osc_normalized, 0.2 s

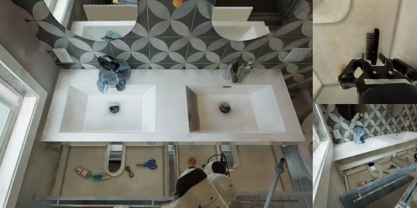R 162 -459 -250, -1 1 -100, -95 30 1, 57. Camera 86 -133 1098, 44 -11 -89, -25 -97 0

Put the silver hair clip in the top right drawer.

[0.008, -0.005, 0.229, 0.000, 0.000, 0.000, -0.39]
